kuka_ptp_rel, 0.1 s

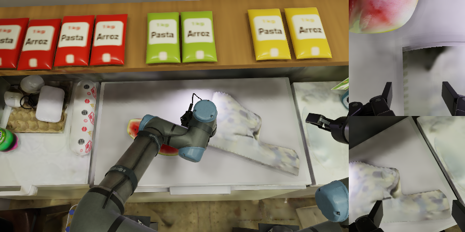R joints -71 -55 -119 -71 83 40, 383 -342 355, 43 2 -90, -34 -92 -19, 88. L joints -109 -96 -119 -51 85 -94, 407 -2 103, 3 -11 -99, 96 -27 6, 66. Camera 78 93 1122, 38 5 -92, 6 -100 -3

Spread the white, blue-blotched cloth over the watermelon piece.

R: PTP_REL {A1 0.37, A2 -0.44, A3 -1.63, A4 1.15, A5 0.24, A6 5.30}
L: GRIP(65.3)
